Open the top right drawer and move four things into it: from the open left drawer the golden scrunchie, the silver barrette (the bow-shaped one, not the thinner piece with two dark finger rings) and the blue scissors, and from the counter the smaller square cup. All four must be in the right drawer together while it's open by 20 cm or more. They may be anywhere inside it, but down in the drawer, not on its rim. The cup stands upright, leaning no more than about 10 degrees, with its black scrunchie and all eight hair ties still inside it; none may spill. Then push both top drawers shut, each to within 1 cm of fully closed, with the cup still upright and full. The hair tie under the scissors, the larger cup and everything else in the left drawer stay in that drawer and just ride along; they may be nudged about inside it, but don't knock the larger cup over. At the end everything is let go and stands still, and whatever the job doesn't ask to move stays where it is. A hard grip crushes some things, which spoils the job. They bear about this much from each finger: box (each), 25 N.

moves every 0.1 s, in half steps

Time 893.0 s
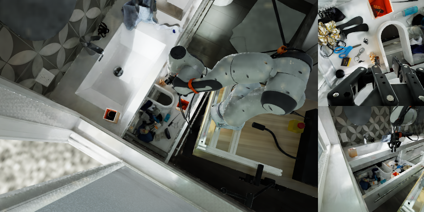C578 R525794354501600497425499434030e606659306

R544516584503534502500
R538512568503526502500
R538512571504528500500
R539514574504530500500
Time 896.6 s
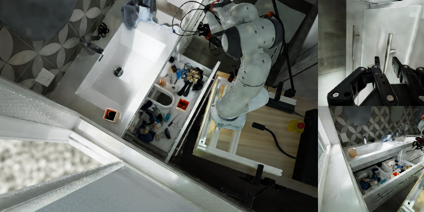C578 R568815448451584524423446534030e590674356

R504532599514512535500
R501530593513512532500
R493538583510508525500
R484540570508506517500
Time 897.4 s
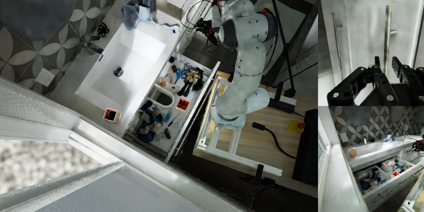C578 R565824463440573532437431536030e591686370

R485516531505502503500
R487514528
R489512526
R488514523
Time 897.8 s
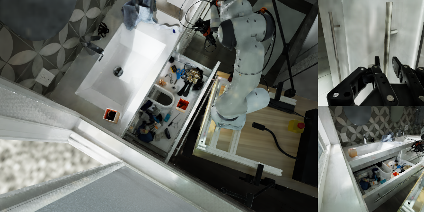C578 R563826465439572533438431536030e591689372

R489514521
R492510521
R497506520
R500504519
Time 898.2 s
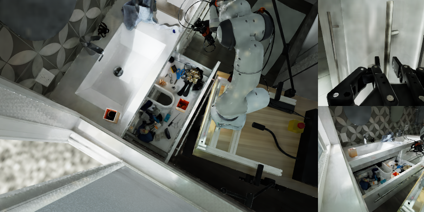C578 R562828465438572533438430536030e590690373

R501502517
R500502514
R500502514
R501502513
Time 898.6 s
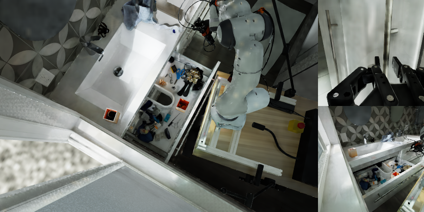C578 R562827466439571534438430535030e590690373

R501502510
R501502506
hold
hold
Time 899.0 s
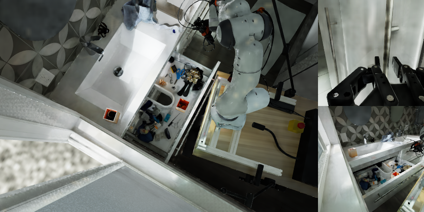C578 R562828467439571534438430535030e590691373

hold
hold
hold
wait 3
R498498499499498502470
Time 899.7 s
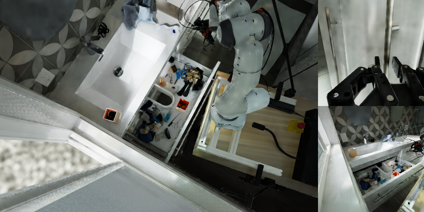C578 R562828467439571534438430535028e590691374

R498498499499498502470
R498498499499498502474
R499498497499498502483
R498498499499498502488
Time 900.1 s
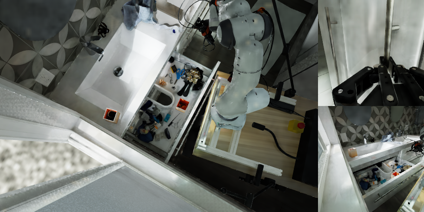C578 R562828468439571535438430535012e590691374

R498498499499498502488
R498498499499498502488
hold
hold
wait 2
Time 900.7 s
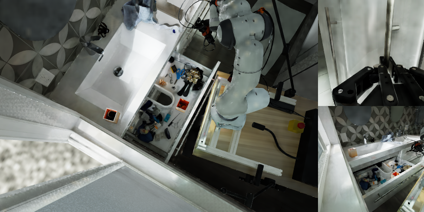C578 R562828467438571534438430534012e591691374

R525498483
R551498468
R553498467
R578498454
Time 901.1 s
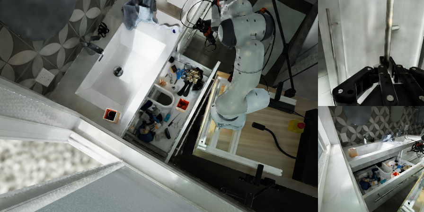C578 R564828466436570533439428534012e592691374

R597498443
R609498436501504494490
R619498430501504494490
R624498429501504494490
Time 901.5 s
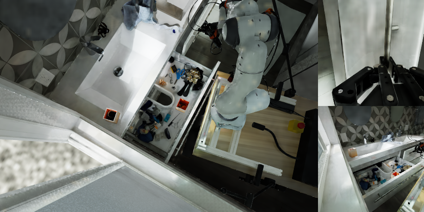C578 R574828461436569533440428534012e596689372

R621498431500504493490
R618498432500504493490
R617498434500504493490
R610498437503504492490
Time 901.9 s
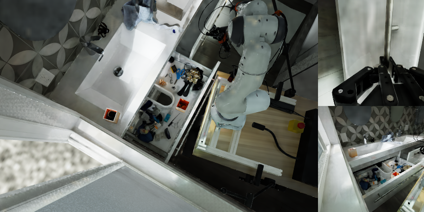C578 R588828453435569533440428534012e602686371

R610498437503504492490
R610498437503504492490
R607498437501504494490
R610498437500504493490
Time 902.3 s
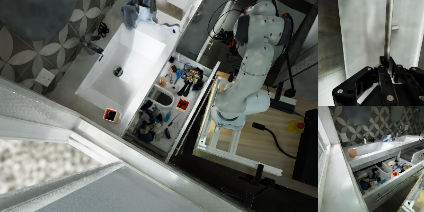C578 R600828446435569533440428534012e606685369

R610496437500504493490
R606496439503504492490
R606496439503504492490
R600496442503504492490
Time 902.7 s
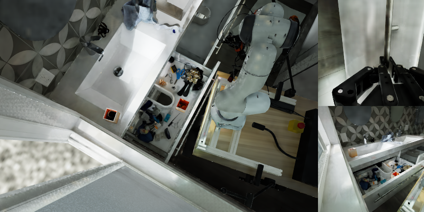C578 R612828440435569532440428534012e611684368

R591496448503504492490
R580496455501504494490
R556496467501504494490
R547496473501504494490
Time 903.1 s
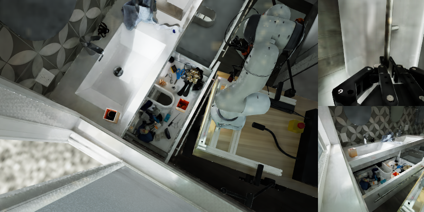C578 R623828434436569533440428534012e615684367

R540496478501504494490
R537496478501504494490
R537496478501502494490
R537496478501502494490
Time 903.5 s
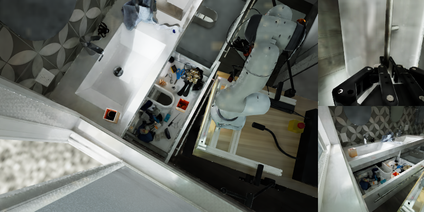C578 R625828432436570533439428534012e616684367

R540496478501502494490
R541496476501502494490
R541496476
R534496479
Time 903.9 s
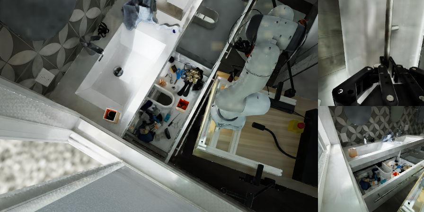C578 R628828431437570533439429535012e617683366

R529496483
R523496486
R519496488
R516496489
R516496489
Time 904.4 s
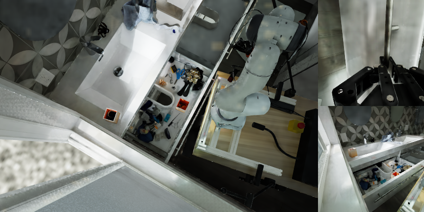C578 R629828430437570533439429535012e617683366

R516496489
R515496491
R509496494
R502496497
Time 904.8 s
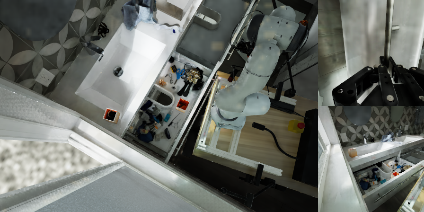C578 R632828429438571534438430535012e618683366

R497496501
R492496502
R491496504
R491496504
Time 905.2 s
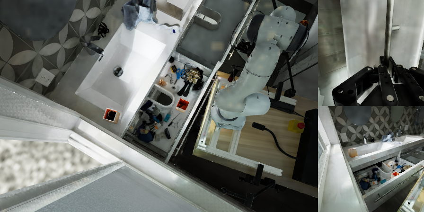C578 R632828428439572534437430535012e618683366

R491494504
R491494504
R491494504
R491494504
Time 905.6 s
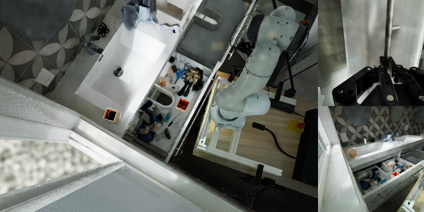C578 R632828428439572534437431535012e617683365

R491494504
R500498500501502503524
R507500497501500503524
R507500497501500503524
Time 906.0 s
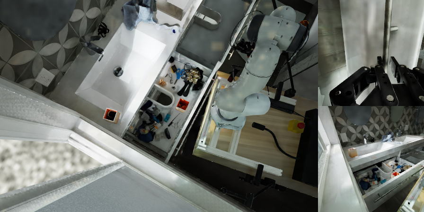C578 R632827428439572534437430535025e617682365

R511504497501500503515
R529484487499500502506
R544460475
R535424456491500487500
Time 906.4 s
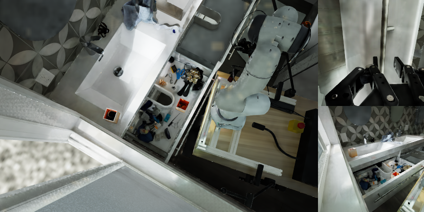C578 R634824426439572534437430534036e617679361

R519398443484500476500
R478390434478502463500
R438392433475502456500
R413422439482502461500
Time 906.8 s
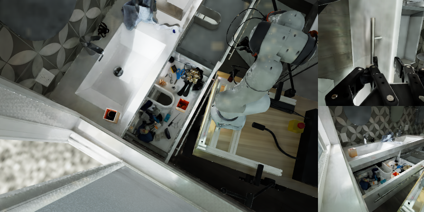C578 R631809418452584526426446540036e611667343

R406452446490504468500
R416480450494504472500
R452496463494504480500
R456502472494504482500
